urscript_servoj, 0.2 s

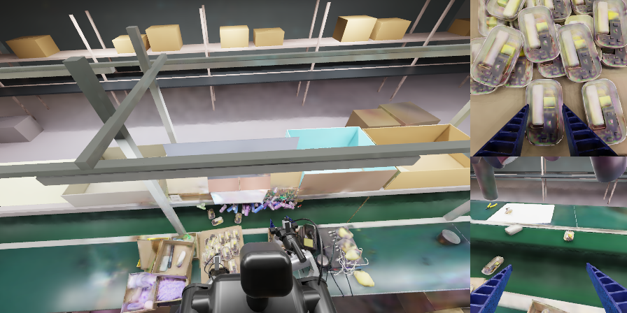R joints 10 -20 6 -135 -9 39 -82, 441 -214 236, 95 16 -26, 17 -99 1, 103. L joints 16 32 -41 -129 -21 68 37, 238 177 16, 58 3 -81, 4 -100 0, 48. Camera -73 49 1337, 70 -1 -71, -4 -100 -3
servoj([0.1739, -0.3454, 0.1036, -2.3487, -0.1642, 0.6861, -1.4238]) # right
rq_move(0) # right
servoj([0.2860, 0.5514, -0.7159, -2.2578, -0.3654, 1.1788, 0.6392]) # left
rq_move(136) # left

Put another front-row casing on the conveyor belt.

servoj([0.2932, 0.5585, -0.7163, -2.3000, -0.3621, 1.2109, 0.6496]) # left
rq_move(173) # left
